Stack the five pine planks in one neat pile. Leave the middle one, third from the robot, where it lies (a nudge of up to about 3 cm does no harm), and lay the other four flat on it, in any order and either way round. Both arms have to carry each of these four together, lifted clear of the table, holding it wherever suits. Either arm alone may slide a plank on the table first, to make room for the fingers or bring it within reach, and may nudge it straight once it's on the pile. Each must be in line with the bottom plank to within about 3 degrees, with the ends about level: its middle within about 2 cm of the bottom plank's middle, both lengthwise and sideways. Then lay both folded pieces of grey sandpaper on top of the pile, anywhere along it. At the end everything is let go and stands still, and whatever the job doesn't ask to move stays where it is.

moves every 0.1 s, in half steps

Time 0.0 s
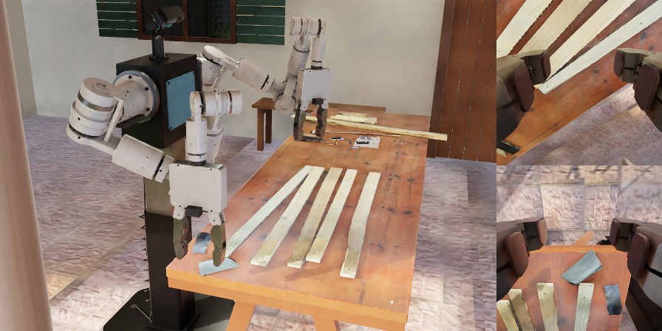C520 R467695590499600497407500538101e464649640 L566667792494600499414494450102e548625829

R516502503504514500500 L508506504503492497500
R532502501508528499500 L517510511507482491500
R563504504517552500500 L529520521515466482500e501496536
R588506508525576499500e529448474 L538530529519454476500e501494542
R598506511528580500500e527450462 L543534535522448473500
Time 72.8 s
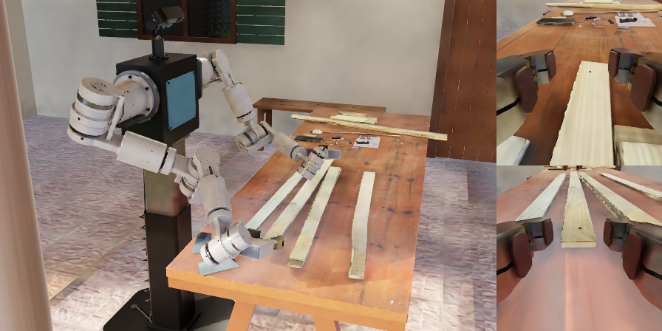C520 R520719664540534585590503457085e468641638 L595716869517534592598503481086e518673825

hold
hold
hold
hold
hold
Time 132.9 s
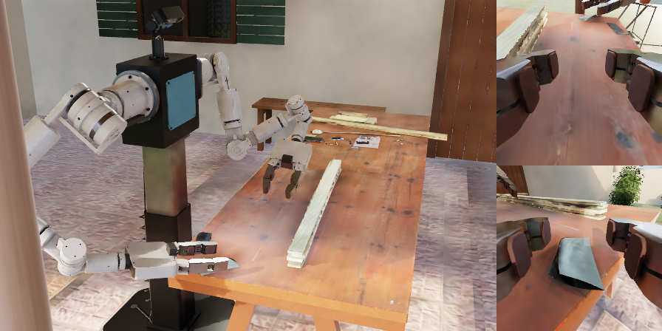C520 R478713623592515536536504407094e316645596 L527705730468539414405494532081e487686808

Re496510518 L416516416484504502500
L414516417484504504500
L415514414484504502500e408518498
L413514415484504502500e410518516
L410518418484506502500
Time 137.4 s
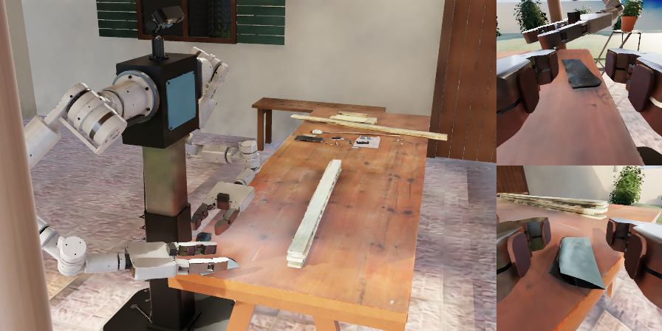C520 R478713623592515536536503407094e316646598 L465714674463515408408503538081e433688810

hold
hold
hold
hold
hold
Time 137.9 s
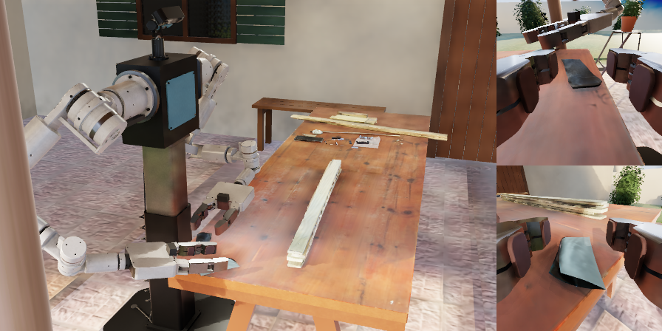C520 R478713623592515536536503407094e316646598 L465714674463515408408503538081e433688810

hold
hold
hold
hold
hold
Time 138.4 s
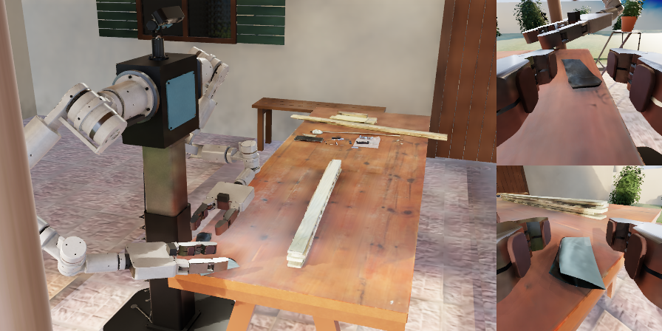C520 R478713623592515536536503407094e316646598 L465714674463515408408503538082e433688810

hold
hold
hold
hold
hold
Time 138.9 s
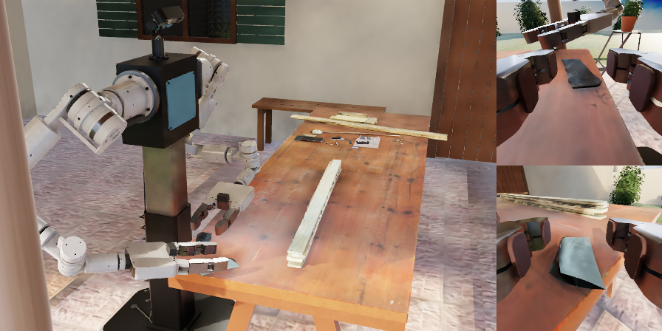C520 R478713623592515536536503407094e316646598 L465714674463515408408503538083e433688810

hold
hold
hold
hold
hold
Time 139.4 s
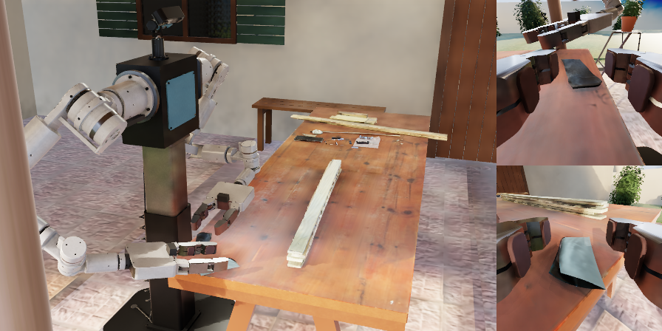C520 R478713623592515536536503407094e316646598 L465714674463515408408503538082e433688810

hold
hold
hold
hold
hold
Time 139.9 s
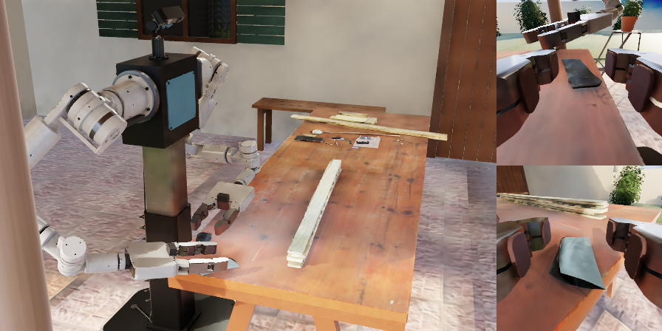C520 R478713623592515536536503407094e316646598 L465714674463515408408503538082e433688810

hold
hold
hold
hold
hold
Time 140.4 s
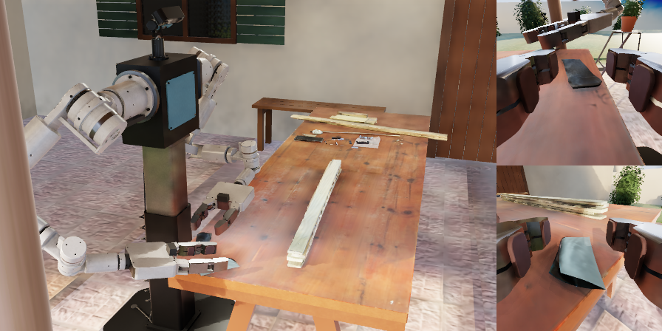C520 R478713623592515536536503407094e316646598 L465714674463515408408503538080e433688810

hold
hold
hold
hold
hold
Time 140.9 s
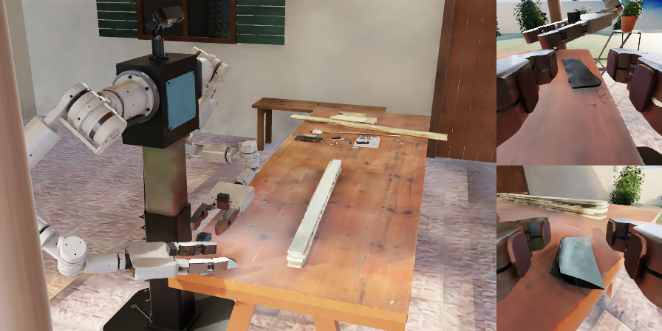C520 R478713623592515536536503407094e316646598 L465714674463515408408503538084e433688810

hold
hold
hold
hold
hold
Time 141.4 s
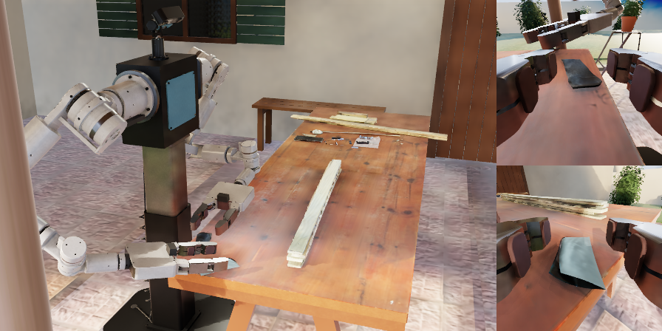C520 R478713623592515536536503407094e316646598 L465714674463515408408503538083e433688810

hold
hold
hold
hold
hold
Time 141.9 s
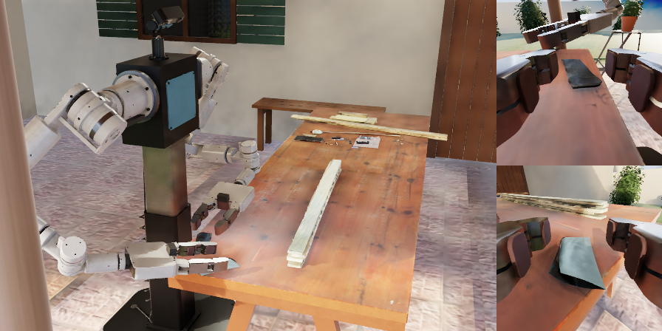C520 R478713623592515536536503407094e316646598 L465714674463515408408503538082e433688810

hold
hold
hold
R497502499
R497504499 L499500498
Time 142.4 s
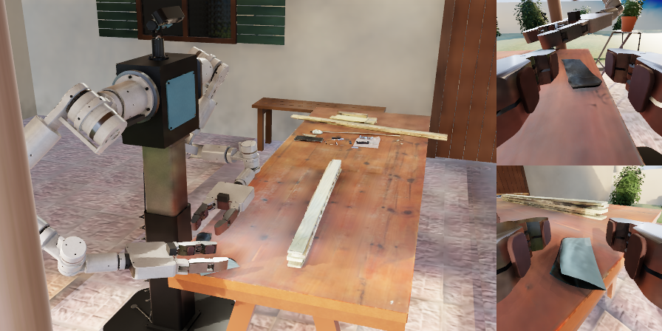C520 R478713624592515536536504407094e316646598 L465714674463515408408503538082e433688810

R498504501500498500500 Le519512540
R498504501 L499500498501500502500e526514554
R497504499 L496504501
R497504499
R498504501498498501500 Le526510548
